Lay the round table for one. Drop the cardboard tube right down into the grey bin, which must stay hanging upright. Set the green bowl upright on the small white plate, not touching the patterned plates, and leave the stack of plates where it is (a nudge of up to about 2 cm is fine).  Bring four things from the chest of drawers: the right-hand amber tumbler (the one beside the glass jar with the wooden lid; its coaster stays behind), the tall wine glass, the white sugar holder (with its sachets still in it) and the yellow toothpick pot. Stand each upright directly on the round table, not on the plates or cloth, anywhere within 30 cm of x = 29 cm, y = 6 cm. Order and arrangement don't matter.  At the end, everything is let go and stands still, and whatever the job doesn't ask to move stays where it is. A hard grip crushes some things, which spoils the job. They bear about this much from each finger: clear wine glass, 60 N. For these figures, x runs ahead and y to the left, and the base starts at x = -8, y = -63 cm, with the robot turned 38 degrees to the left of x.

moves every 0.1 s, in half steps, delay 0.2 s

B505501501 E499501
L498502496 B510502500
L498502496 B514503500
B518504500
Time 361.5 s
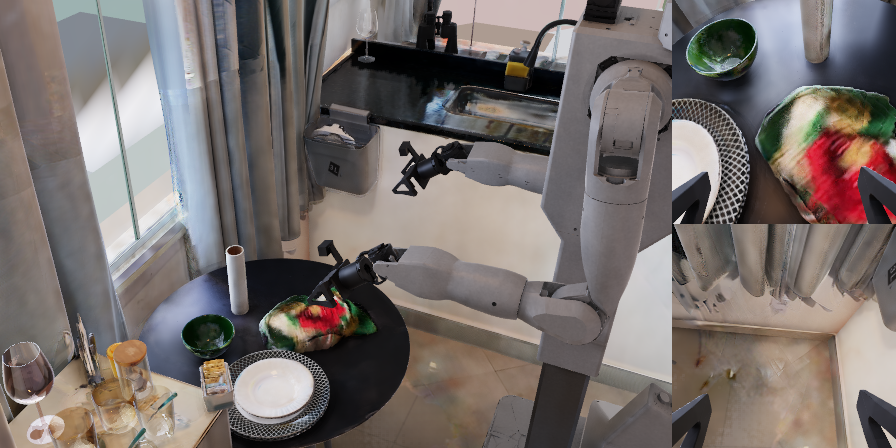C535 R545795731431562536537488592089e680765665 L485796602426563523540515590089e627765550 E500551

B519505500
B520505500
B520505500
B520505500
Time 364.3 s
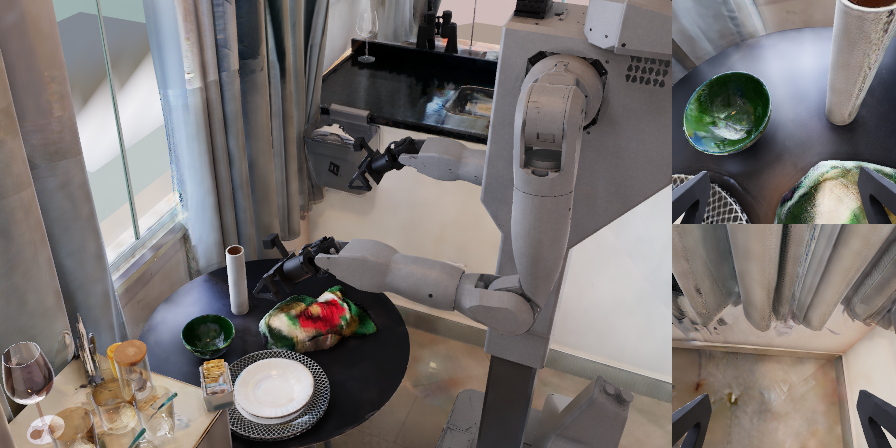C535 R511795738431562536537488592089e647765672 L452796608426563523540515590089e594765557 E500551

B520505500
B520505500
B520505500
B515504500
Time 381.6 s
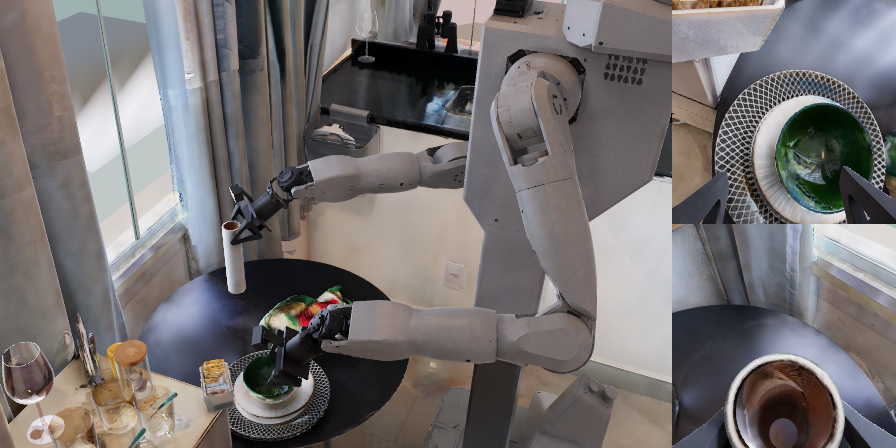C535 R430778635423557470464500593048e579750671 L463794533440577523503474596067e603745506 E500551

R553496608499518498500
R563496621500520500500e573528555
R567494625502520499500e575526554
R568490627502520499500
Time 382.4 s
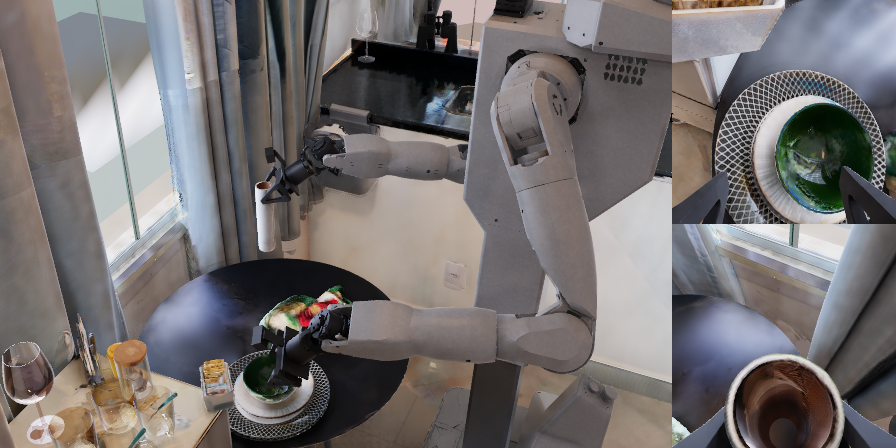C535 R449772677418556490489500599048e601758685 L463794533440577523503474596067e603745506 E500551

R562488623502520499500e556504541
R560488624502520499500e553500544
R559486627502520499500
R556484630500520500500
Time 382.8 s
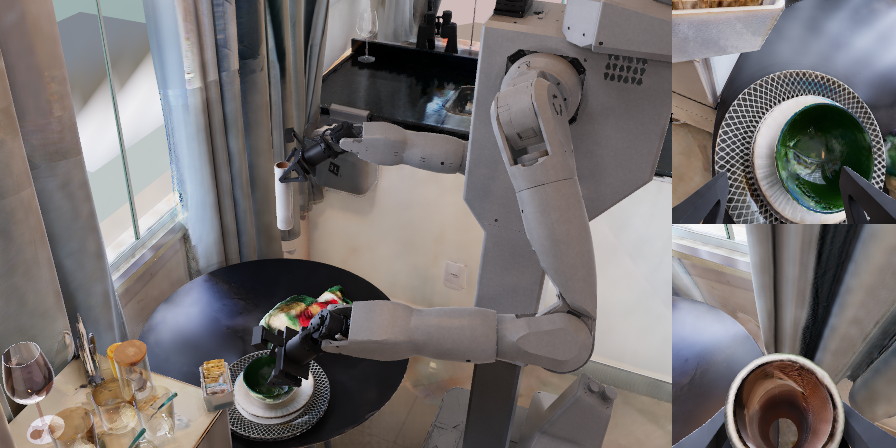C535 R460770701418557502503501600048e611759691 L463794533440577523503474596067e603745506 E500551

R555488622500520500500
R552490621500520500500
R551488622499520498500
R550488625501520497500e527486545
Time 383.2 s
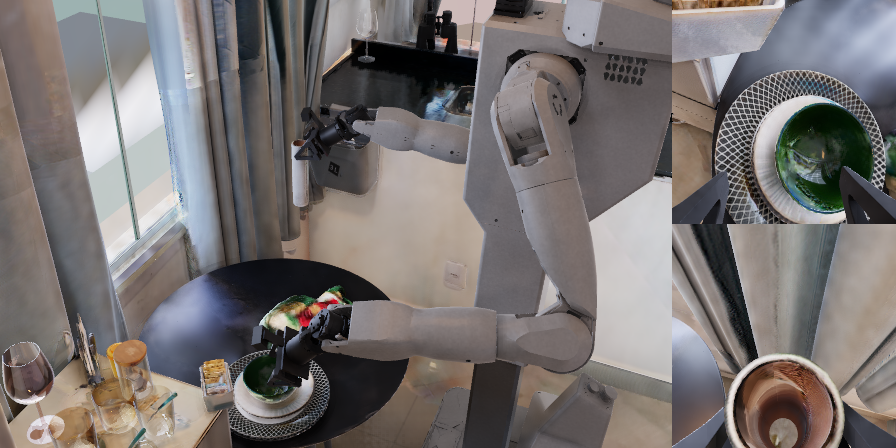C535 R472766730419556515519501598048e619759699 L463794533440577523503474596067e603745506 E500551

R547484628502520499500e523484551
R545482633502520499500
R545482638502522499500
R540486629500520500500
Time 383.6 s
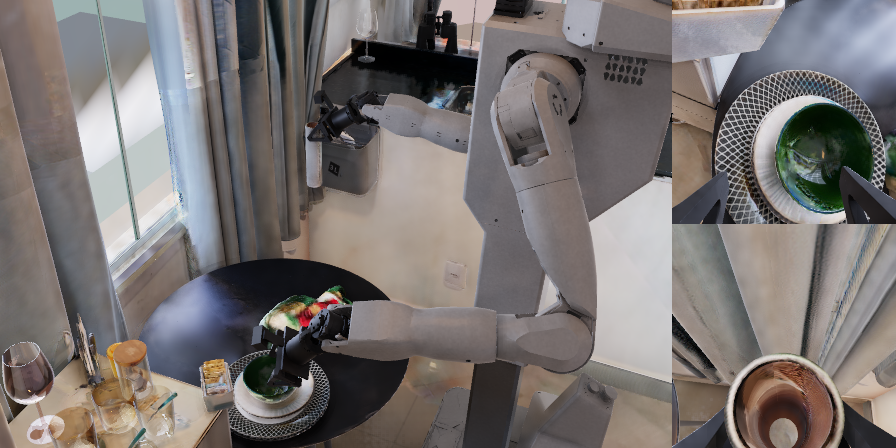C535 R480763751422557525531501595048e623757705 L463794533440577523503474596067e603745506 E500551

R538486628500520500500e506478548
R535480631501520502500e500474555
R536474639503520501500
R534470645503522501500
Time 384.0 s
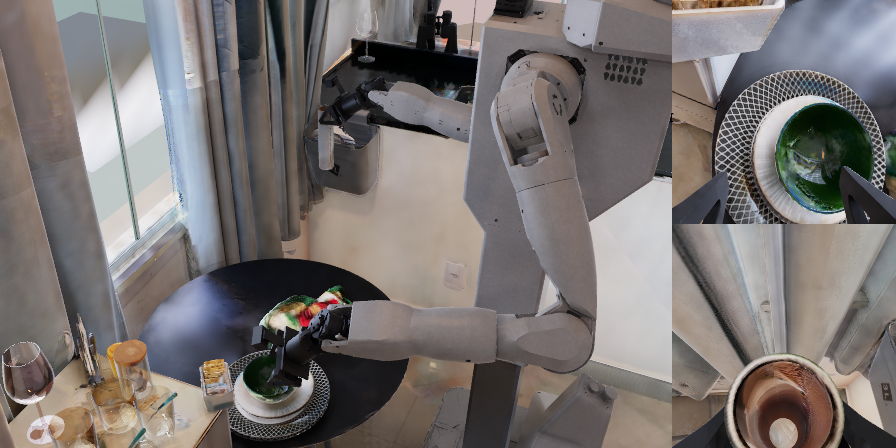C535 R489762776427558535544502590048e624754712 L463794533440577523503474596067e603745506 E500551

R528474636503522501500
R527474633501520502500
R528476635501520502500e482458558
R529476638501520502500e482454563
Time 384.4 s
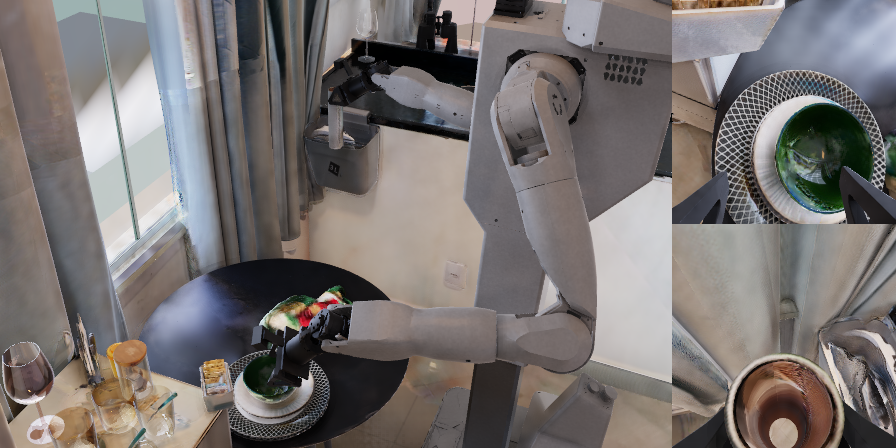C535 R496759804433558546557501582048e622748721 L463794533440577523503474596067e603745506 E500551

R536468648504522500500
R531484637503522501500
R526504626501520502500
R517552587501514502500
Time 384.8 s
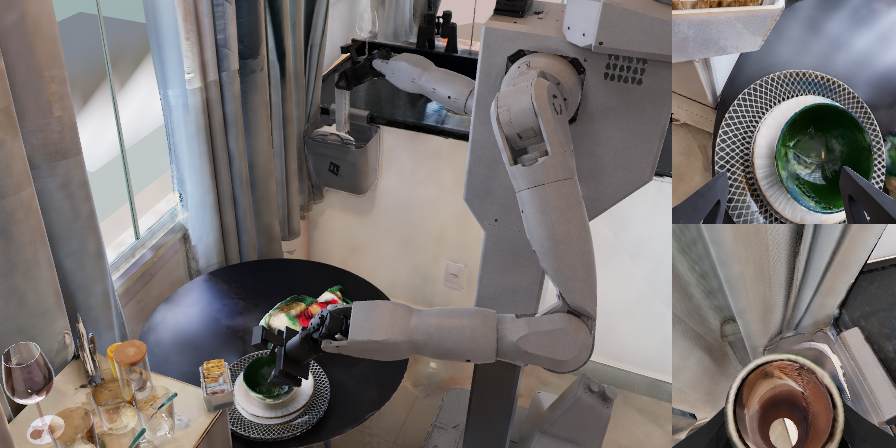C535 R503756830440558555568501573048e618741731 L463794533440577523503474596067e603745506 E500551

R510586551500508500500
R499612513
R496622495
R494610492
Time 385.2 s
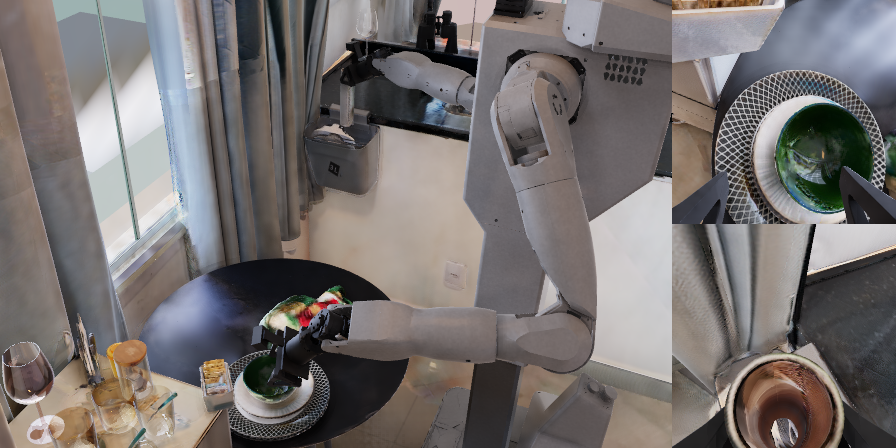C535 R507768848445557561575501566048e611736735 L463794533440577523503474596067e603745506 E500551

R496602495
R494570501
R491546500
R489516500501498502528
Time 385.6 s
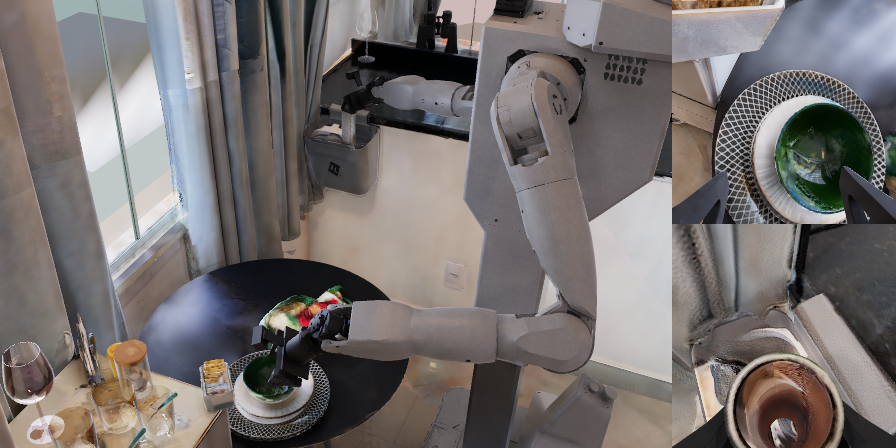C535 R508791846446559560575501566048e607737733 L463794533440577523503474596067e603745506 E500551

R491500500501498502528
R494492501503498501519
R496494502
R498496501
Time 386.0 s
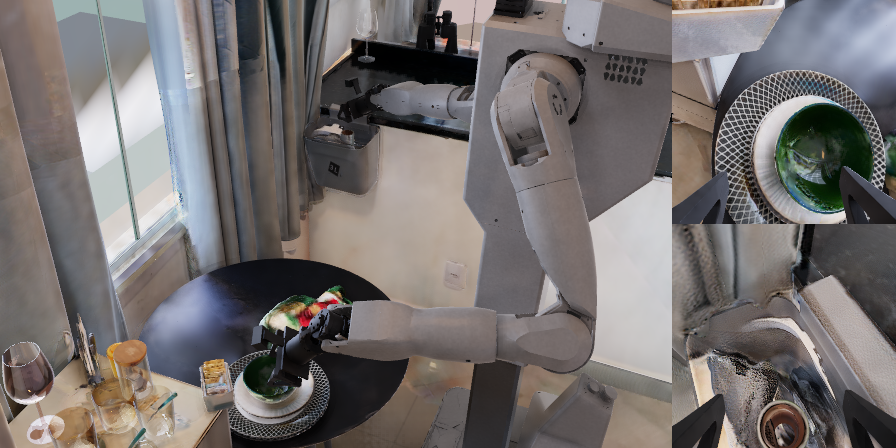C535 R507794846446559560575501566073e605736732 L463794533440577523503474596067e603745506 E500551

R497498499
hold
hold
hold
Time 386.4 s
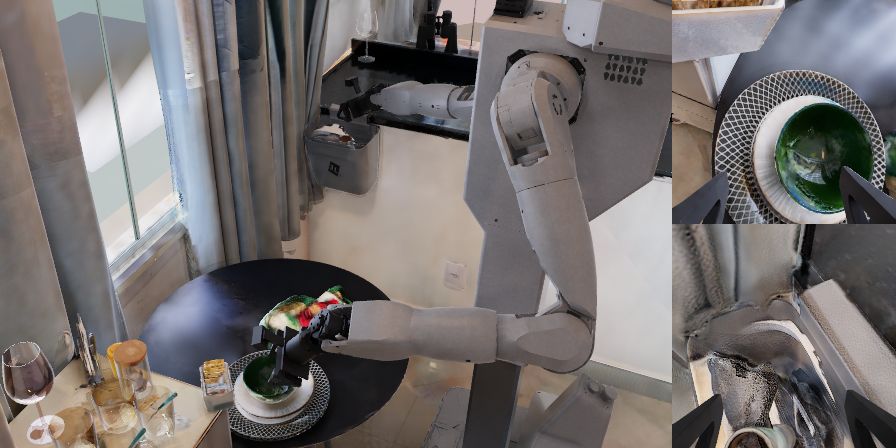C535 R507793846445558560574501567074e605736732 L463794533440577523503474596067e603745506 E500551

hold
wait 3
R504476494 L487480506495494504500
R508454490 L475460509492486506500
R526432475500502500505 L454432525492478510500e472524530
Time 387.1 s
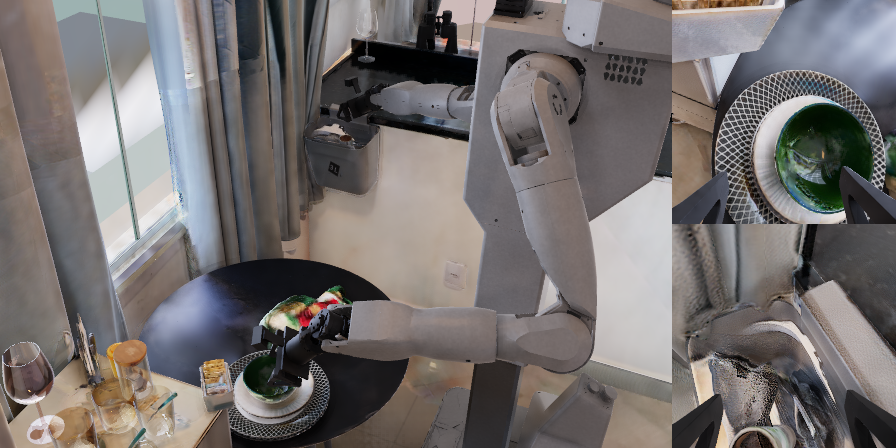C535 R506792846445558560574501567074e606737732 L463794533440577521503475597067e603745507 E500551

R548430465500502500505 L439414536491470515500e456530539
R566448442499500498510 L427410537486468517500
R576466426499500498508 L416406538484466518500
R569482434499500498509e589538460 L411422546486462517500
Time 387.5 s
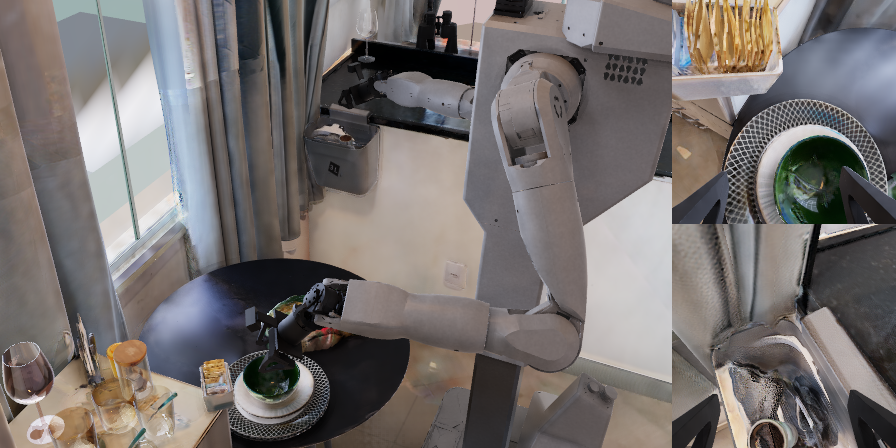C535 R509777841444556561574501567079e616741730 L455783535434575503486484598067e598750513 E500551

R559488441498500496505e574530465 L406432549485458520500e398542605
R533502461 L394444548481454522500e386538622
R510508484 L385456552480452520500e377532645
L375470554479450521500e371528686
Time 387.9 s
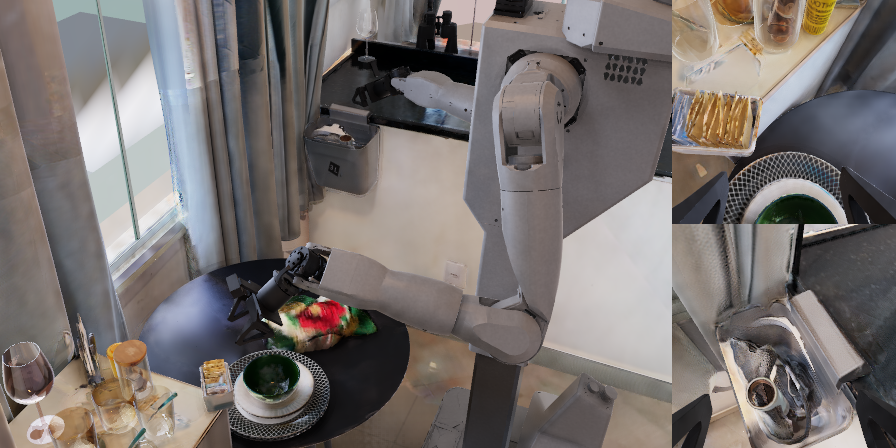C535 R521772831445556562574500567088e631747725 L442772541428567480467492594067e585757529 E500551

L367486565479448521500e366516723
L358506575477446522500e358498749
L348522586477444522500e345474764
Re509494509 L343534593475444522500e333448765
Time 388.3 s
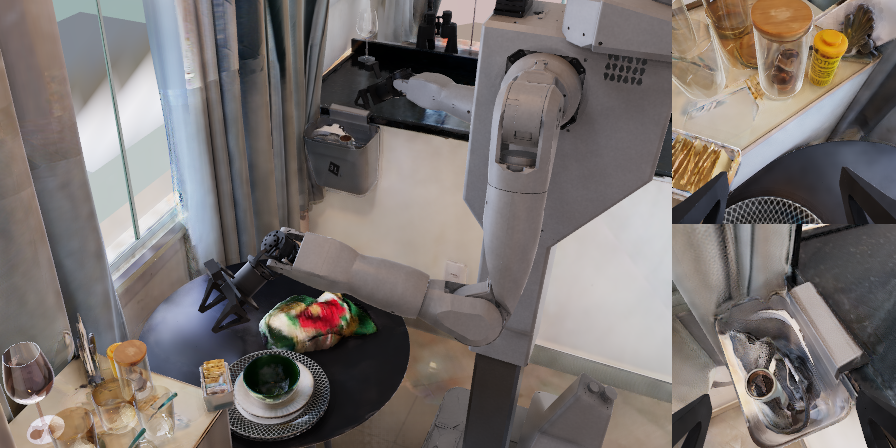C535 R523772830445557561574500567088e633747724 L428769544429557458448498585067e570761547 E500551

Re511492510 L336544599475444522500e317420761
L333550591476450520500e306398735
R506500504 L330554581476454520500e294376705
L345550566481466515500e312378667
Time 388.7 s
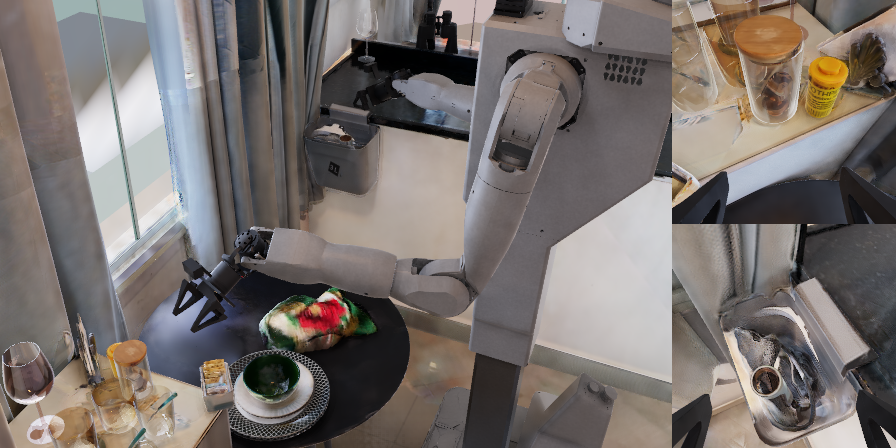C535 R522773829445558560574501567088e633747725 L414773547436549441432500573067e556759569 E500551

L363546551483476512500e331384632
L387534551489484509500e365402603
L414522552493492508500e397420578
L440512551e431442556
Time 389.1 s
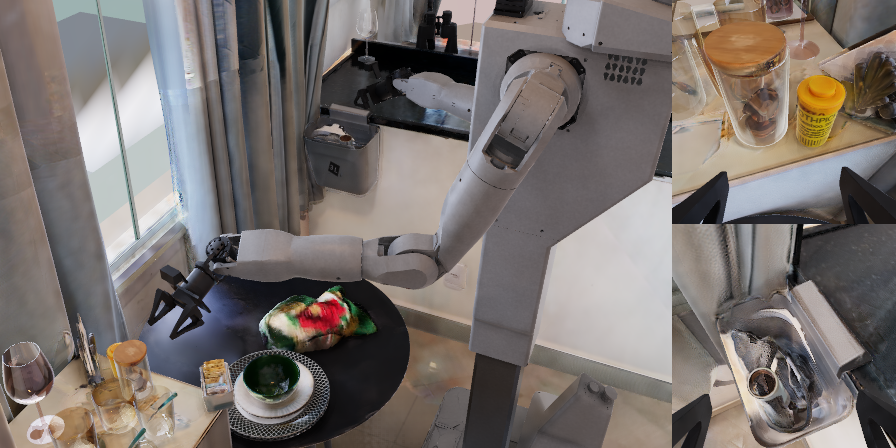C535 R522772830445557561575501567088e633747725 L402778546444541428421501562067e541752584 E500551

L464504543e462466533
L486498522
hold
L500502496
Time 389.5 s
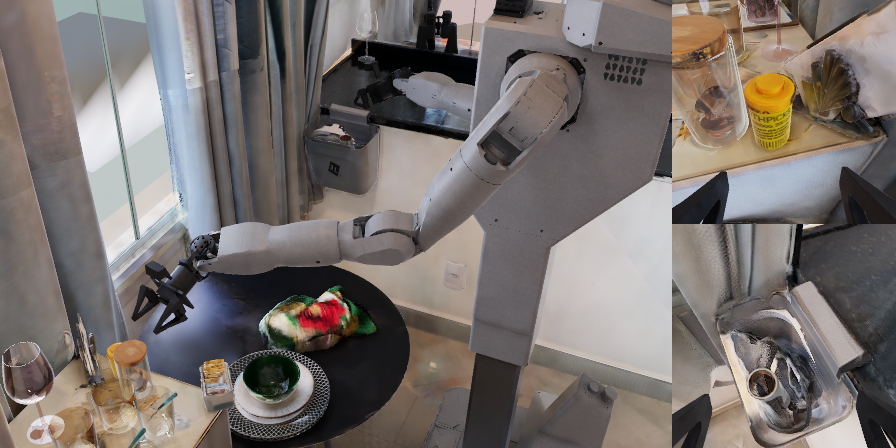C535 R522772830445557561575501566088e633747725 L392780554445537426420501560067e529743592 E500551

hold
hold
hold
hold
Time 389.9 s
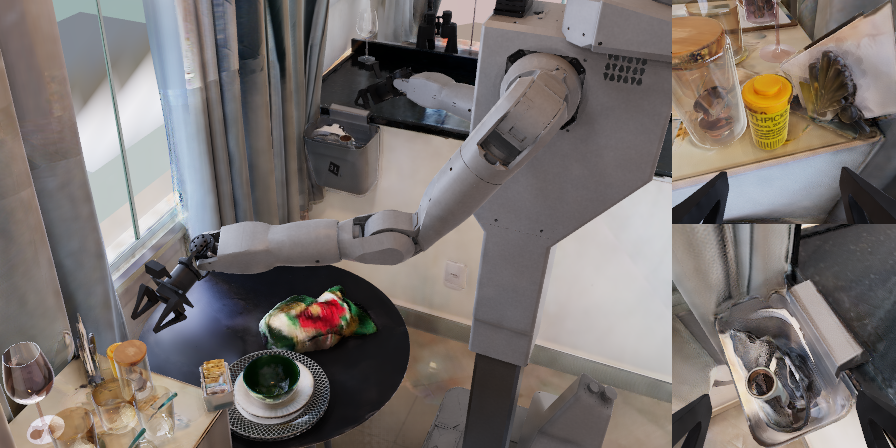C535 R523772830445557561575501566088e634747725 L392780554444537426420500560067e529743592 E500551

L491508480
L479514459501500497500
L472516443
L464506440e452466487
L465502457e454464497
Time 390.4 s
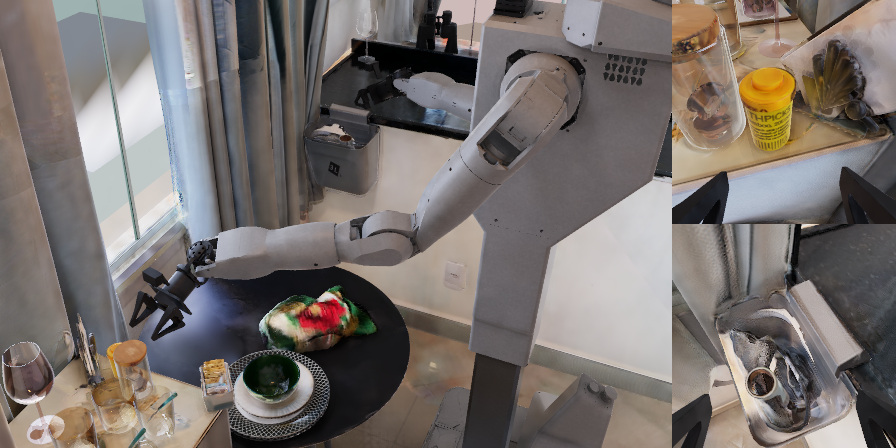C535 R523772830445557561575501566088e634747725 L391784550445538426420502561067e527742590 E500551

L470500477
L472504491
L478508481
L481506478
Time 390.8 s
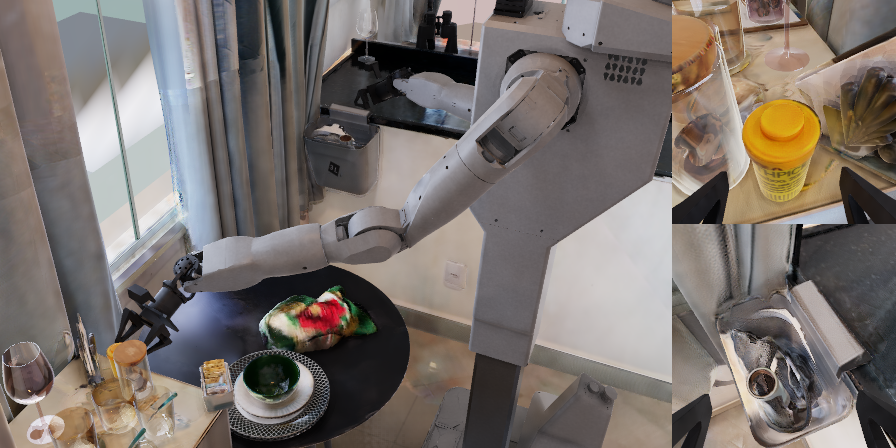C535 R522772830445557561575501567088e633747725 L385786540445538425420501559067e519736587 E500551

L481500478e468470493
L481498482e470470496
L482498489
L487498499501500502495
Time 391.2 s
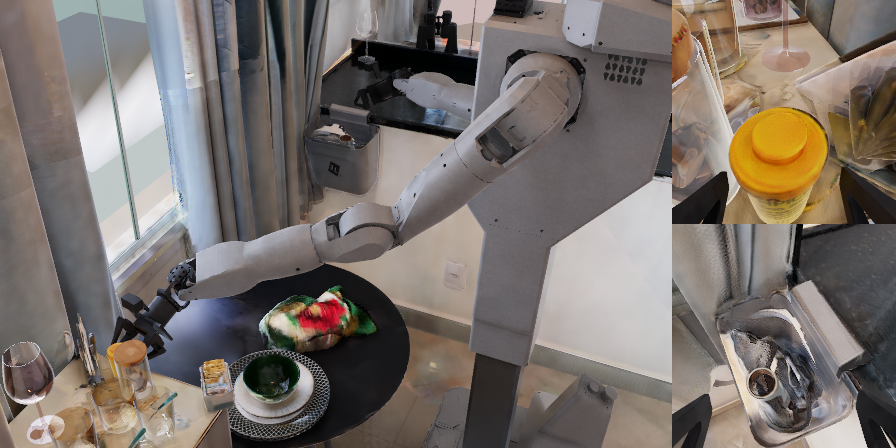C535 R522772830445557561575501567088e633747725 L383789535446538425420502559067e514732584 E500551

L493496499501500502495
L496494502500500500492
L497496503500500500492
L497496503500500500492
